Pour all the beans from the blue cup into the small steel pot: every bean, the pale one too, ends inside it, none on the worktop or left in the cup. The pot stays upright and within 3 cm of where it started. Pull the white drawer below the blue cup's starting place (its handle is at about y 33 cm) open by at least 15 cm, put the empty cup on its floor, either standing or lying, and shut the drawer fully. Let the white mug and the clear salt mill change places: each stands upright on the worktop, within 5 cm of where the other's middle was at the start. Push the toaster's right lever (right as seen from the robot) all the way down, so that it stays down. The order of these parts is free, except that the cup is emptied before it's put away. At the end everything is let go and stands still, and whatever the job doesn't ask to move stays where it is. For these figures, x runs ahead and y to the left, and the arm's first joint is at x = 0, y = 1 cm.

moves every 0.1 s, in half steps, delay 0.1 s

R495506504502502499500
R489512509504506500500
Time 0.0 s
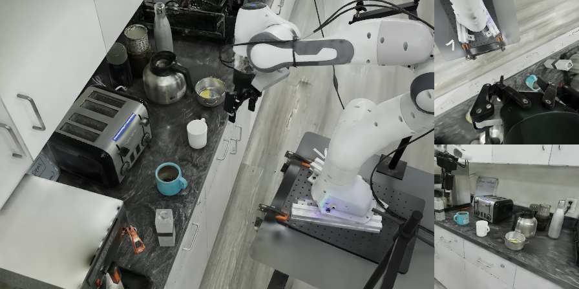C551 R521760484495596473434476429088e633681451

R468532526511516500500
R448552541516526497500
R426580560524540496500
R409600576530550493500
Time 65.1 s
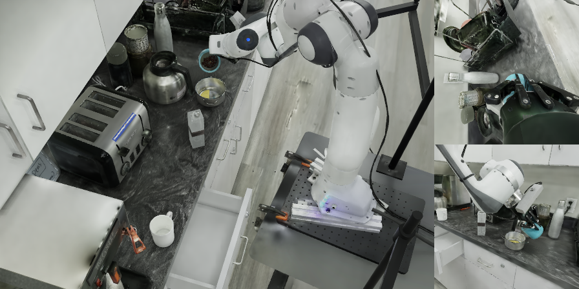C551 R505788597475569568567563461015e579681489

hold
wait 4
R501498497504500500490
R500498496507500501490
R500496489522500501490
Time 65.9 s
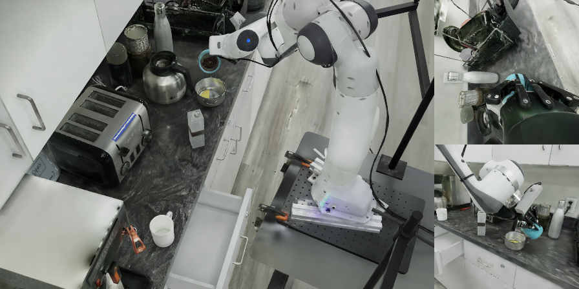C551 R505789597475569568567563461015e579681489

R500492485536502501490
R498486477548502505490
R493480466556502508490
R499478454559502509490
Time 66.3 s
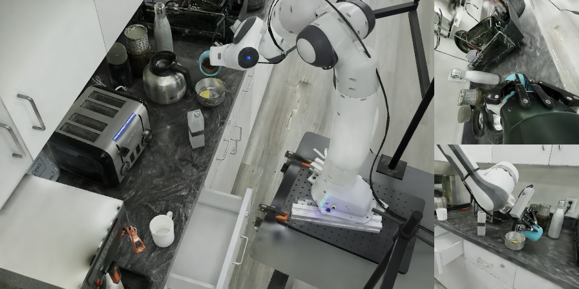C551 R505790596475556579568568473015e578681487

R507478447559502509490
R515478445556500508490
R519480445555500506490
R524480450551500506490
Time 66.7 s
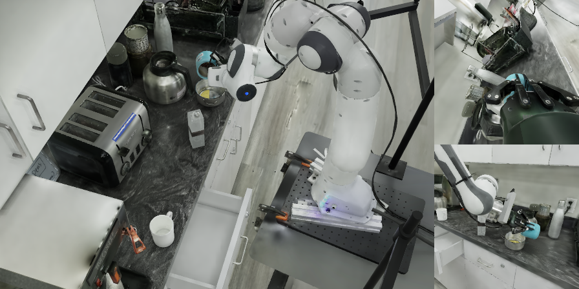C551 R503789591474530592566575494015e576680484

R523482454546502505490
R520488462541502503490
R518492468538502502490
R518494472536502501490
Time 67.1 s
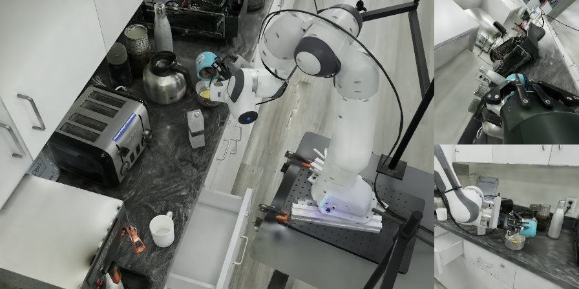C551 R504787585472509596563577511015e572682482

R518496472535502500490
R521496473535504500490
R523496472535506500490
R524498471533506500490
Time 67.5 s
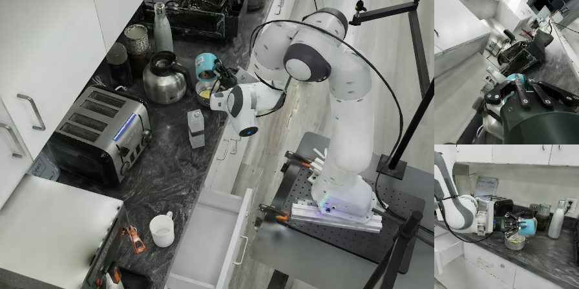C551 R504787582471493595562575524015e564685481

R524498471533506500490
R526498471536508501490
R528496470538508501490
R527498468538508501490
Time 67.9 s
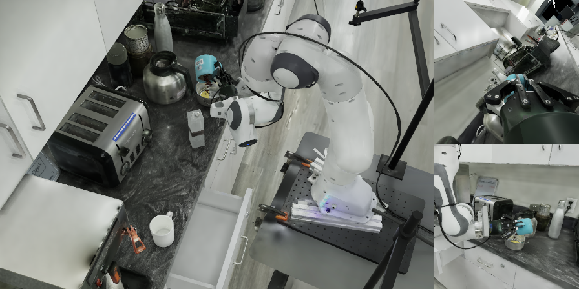C551 R504787578471479593560572535015e555691481

R524500470539508500490
R523500472539508500490
R521502473539508500490
R521502478533508500490
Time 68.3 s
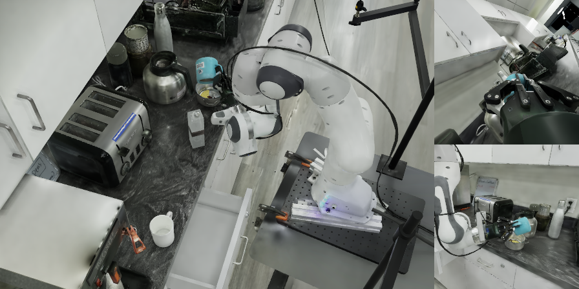C551 R504787573471463588559566547015e546699480

R520500482529510500490
R521496488520510500490
R524492494515510500490
R526488495511510500490
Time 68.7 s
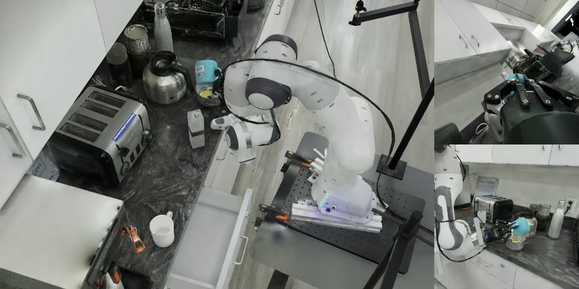C551 R504789571471454584558561554015e539706479

R529486496509510500490
R529486496509510500490
R524490496506508499490
R515496495504506498490
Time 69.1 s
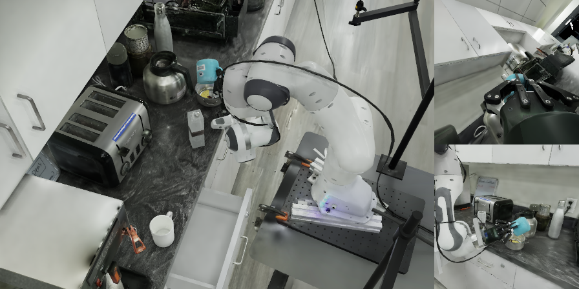C551 R506788571473451583559560554015e538708480

R510498498
R506500499
R504500500
hold
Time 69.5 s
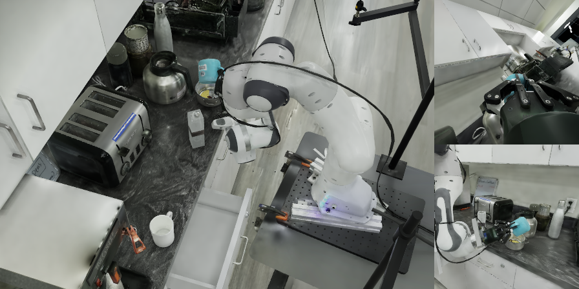C551 R507788571474450583560559554015e538708480

hold
hold
hold
hold
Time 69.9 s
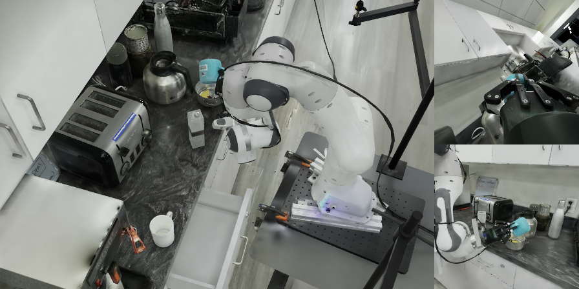C551 R507788571475451583561559554015e538708480

hold
hold
hold
hold
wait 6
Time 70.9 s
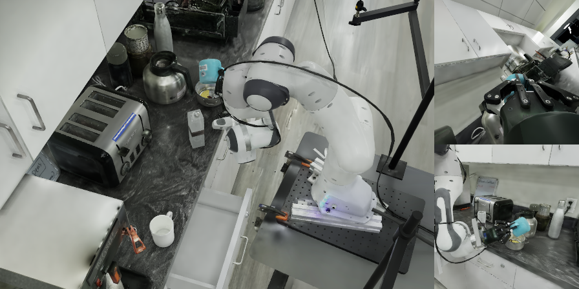C551 R507788571475450583561559554015e538708480

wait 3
R498498505496500500490
R497496508491500500490
R496488521475500498490
R499484536459500497490
R501472550441500496490
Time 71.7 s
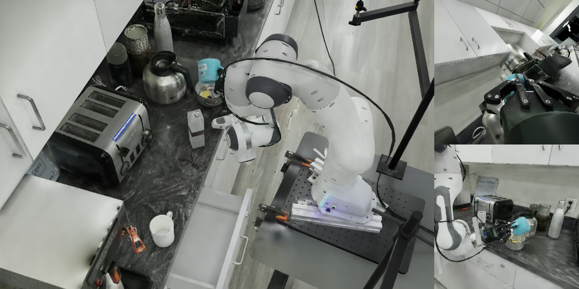C551 R506788572474455585561561551015e542704480

R506458557432502495490
R510450551433502497490
R512446541437502497490
R513448514453500499490
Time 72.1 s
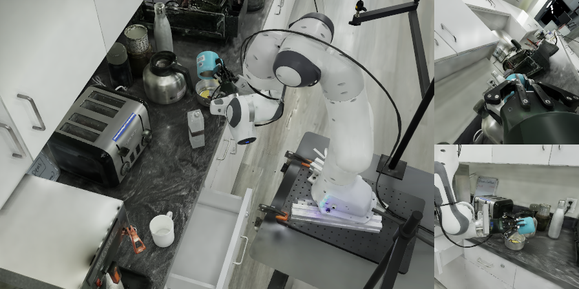C551 R505783581474483595563572530015e561687481

R512454492467500500490
R517478451476500500490
R521500420478500499490
R534522380473504499490
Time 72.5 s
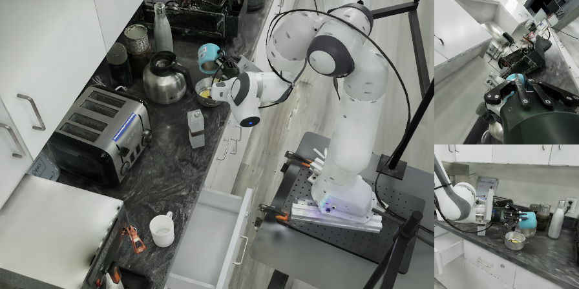C551 R507775580474499597563575518015e580678478

R538534351470506501490
R541538328466508502490
R543538318464508503490
R542538316462508504490
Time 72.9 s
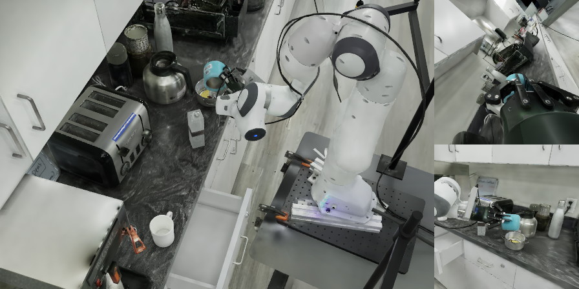C551 R512780560477512597564576506015e592675472

R538538316460508503490
R532540317458508504490
R525540316456508504490
R514542316453510503490
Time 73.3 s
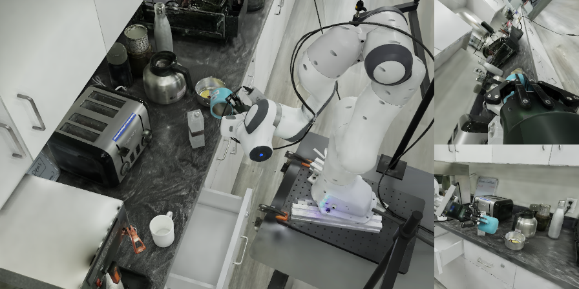C551 R519787532482529594564576489015e605674467

R507542315451510502490
R497544313447510504490
R489546310444510503490
R477544307441512505490
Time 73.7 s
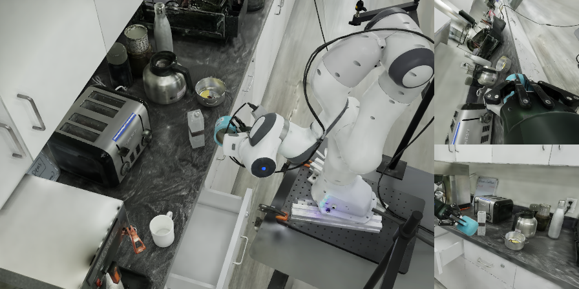C551 R522793506486549586562572468015e612674466

R465542305440514503490
R455542303438514504490
R450544301435514503490
R443548300435516501490
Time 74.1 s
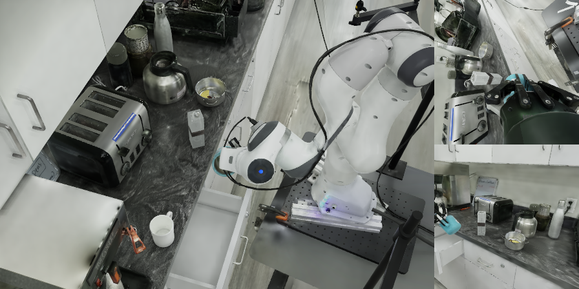C551 R521799479490572569558560445015e613674466

R438552300432518500490
R430554301432518500490
R424554302429520499490
R420554308431520498490
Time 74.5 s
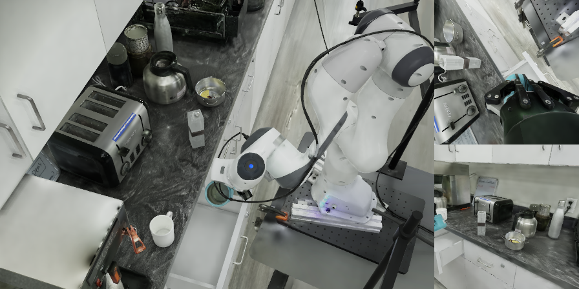C551 R516805451492591541553539425015e607674465

R417556311431520498490
R422556336440518498490
R428558359449516499490
R440552402467512500490
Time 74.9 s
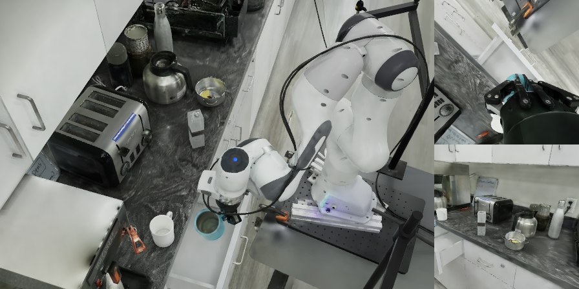C551 R508811426495599510547511412015e596674461

R452544432478510501490
R461530456487508501490
R466518469492506501490
R469510475494506501490
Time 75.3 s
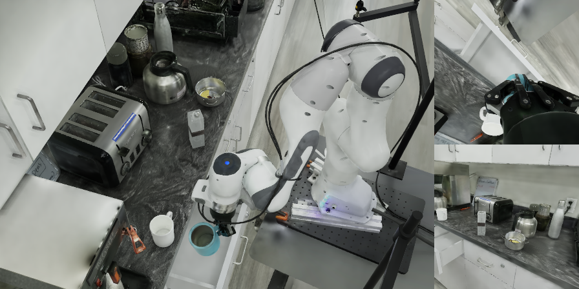C551 R505817419496600500545502411015e588675458

R470506476495506502490
R471506476495506502490
R472508477495506502490
R476508480496506500490
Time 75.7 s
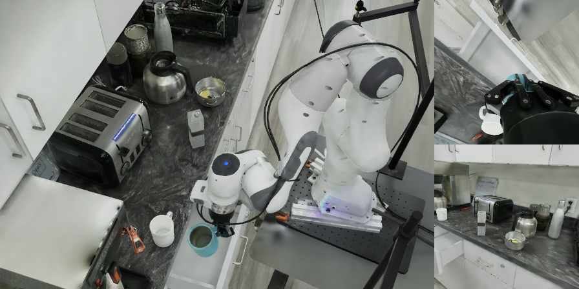C551 R504817418496600499545501410015e587676457

R483508488
R490506493
R497502497
hold
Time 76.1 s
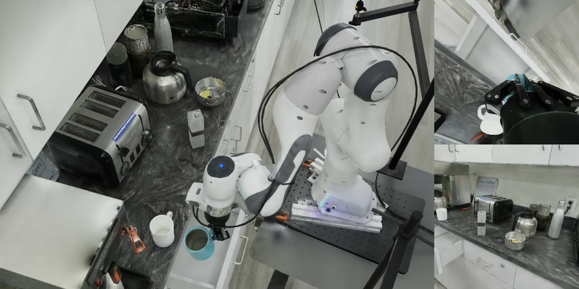C551 R501818416496600498543500409015e584677456

R503496501
R503496501
R503496501
R503496501
R503496501
R503496501
R503496501
R503496501
R503496501
R505498502
R505498502
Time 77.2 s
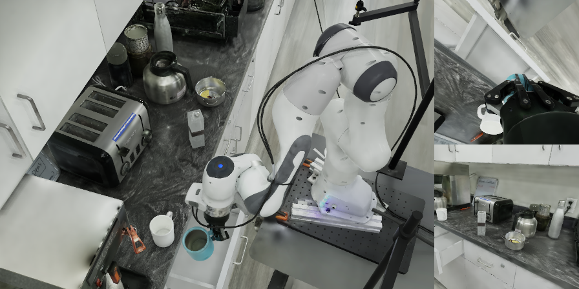C551 R501818415496600498542500409015e583677455

R505500502
R505500502
R506502504
R505508502
R503516503
R500540500
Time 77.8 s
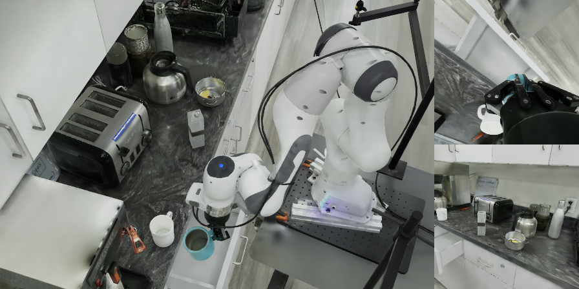C551 R502818416496600498542500409015e583677455

R496564500
R490590498
R488608497
R485612496
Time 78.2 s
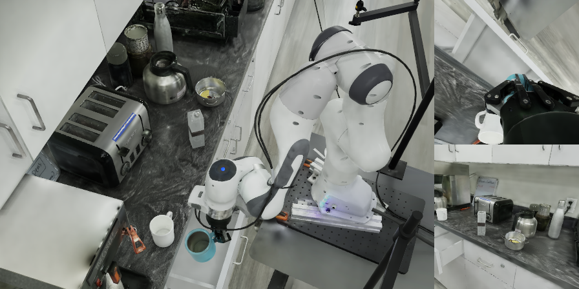C551 R502824416496600498542500409015e580678454

R485612496
R474602496
R463594497499498503490
R447584500497498503490
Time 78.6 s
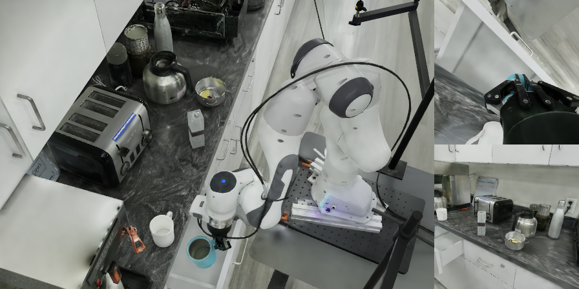C551 R503838417496600498542500409015e569683448

R440580503496498506490
R437576506491498515490
R441574505488498523490
R451570502486498526490
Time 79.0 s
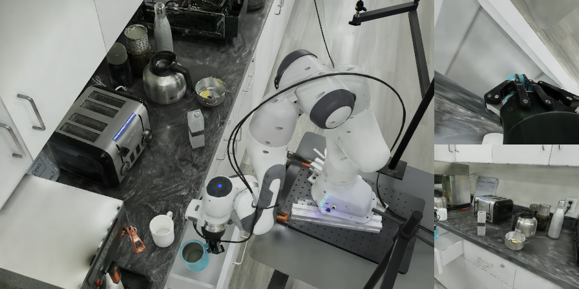C551 R496847418490599496542501409015e559690446

R459564501487498525490
R474558501490498518490
R484550498493498510490
R491540495495498504490
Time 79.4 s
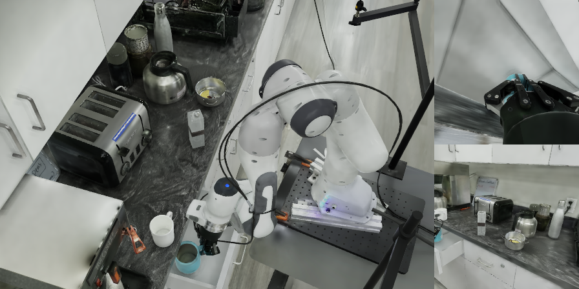C551 R491854420478597491541501409015e550696445

R490530493497496503490
R488524492
R488520492
R488518492
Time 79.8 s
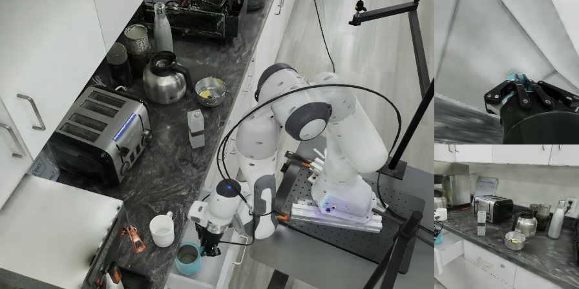C551 R491856420477597490542501409015e548699445

R488518492
R488518492
R491516495
R494512496
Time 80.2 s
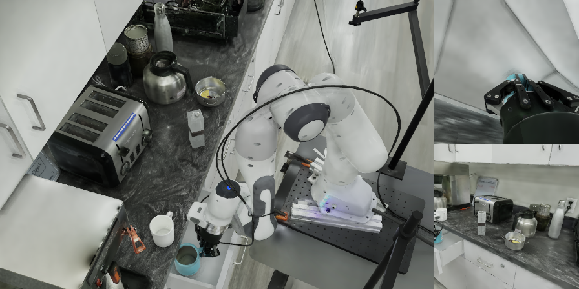C551 R490857419477597490542500409015e547700445

R497508499
hold
hold
hold
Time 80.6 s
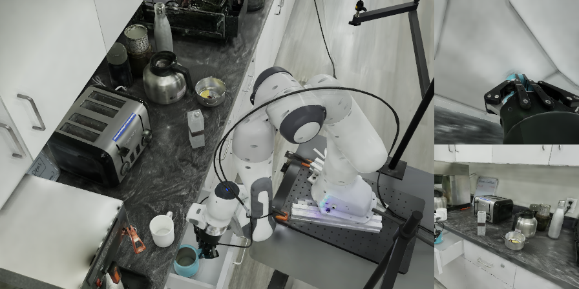C551 R489859419476597489543500410015e545701445

hold
hold
hold
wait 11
R503498501500502500521
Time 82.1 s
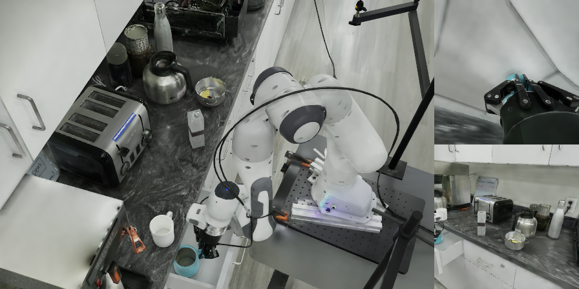C551 R489859419477597489543500410015e545702445

R503498501500502500521
R503498501500502500521
R501498502500502500512
hold
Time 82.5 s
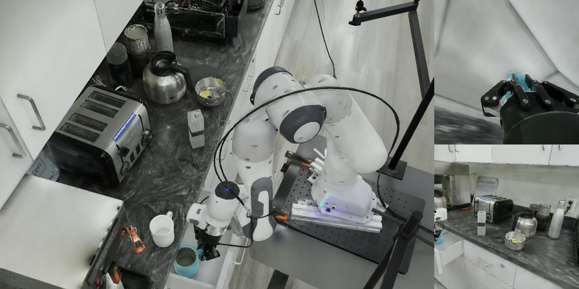C551 R490859419477597489543500410035e545701445

hold
hold
hold
hold
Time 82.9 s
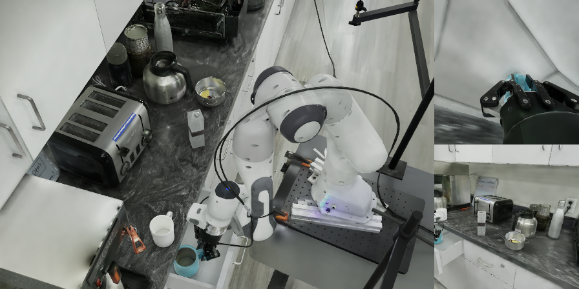C551 R490859419477597489543500409036e546701445

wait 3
R502492499
R502484499
R505456498
R509430496
R515400495
R520380495
